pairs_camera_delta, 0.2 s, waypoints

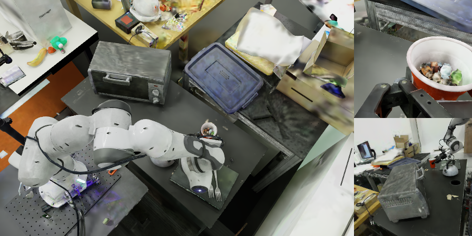R 155 67 1335, 18 -64 74, 98 16 -10, 67. Camera 1299, 0 -45 -89

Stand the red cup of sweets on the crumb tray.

position x=-15 y=-3 z=-12 rotation rx=-0.1 ry=-1.7 rz=-0.2
